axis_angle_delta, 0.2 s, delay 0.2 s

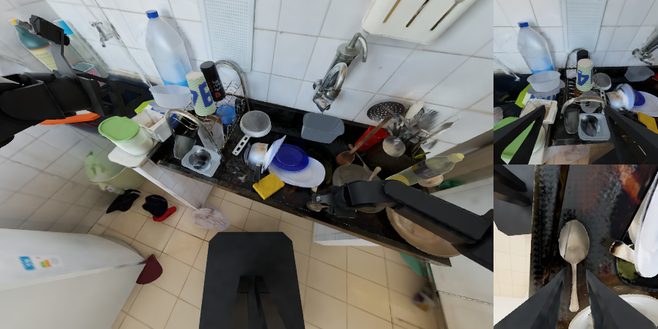R 349 -288 25, 6 5 -100, 100 -7 6, 34. L 550 323 369, 84 -35 -42, -39 -92 0, 91. Base. Camera 218 27 570, 50 0 -86, 0 -100 0

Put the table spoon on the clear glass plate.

right position: 0.0 -0.1 -0.7; rotation: -0.64 0.50 -0.59 0.2; gripper: 3.5
left position: 0.0 0.0 0.0; rotation: 0.28 0.90 0.33 0.1; gripper: 9.2
base: 0.0 0.0 0.0
